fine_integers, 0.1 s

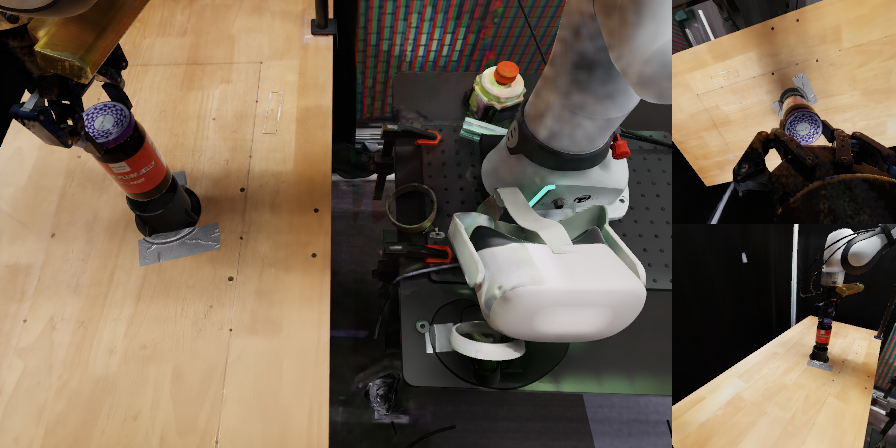R 573 82 217, -2 -1 -100, 22 98 -1, 66. Camera 274 405 621, 3 -46 -89, -100 -7 0
57301,8248,21652,-3440,-31046,129,6625

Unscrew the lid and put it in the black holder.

60213,8468,24302,-3257,-31239,7,2634
